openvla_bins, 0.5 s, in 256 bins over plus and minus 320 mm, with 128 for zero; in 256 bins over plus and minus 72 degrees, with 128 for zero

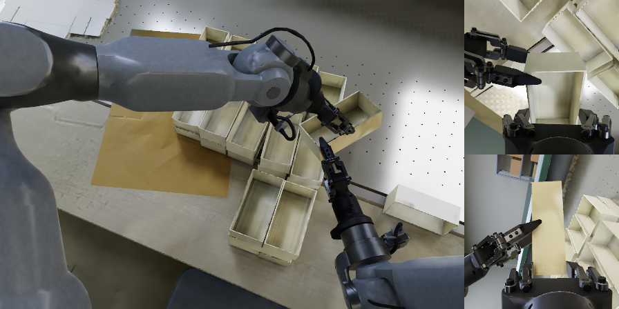R 191 -13 799, -19 -81 56, 22 52 83, 52. L 232 -75 805, 64 21 74, -44 -69 58, 77. Camera 967, 0 -43 -90

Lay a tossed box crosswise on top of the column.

128 128 128 128 128 128 255 128 128 128 128 128 128 209
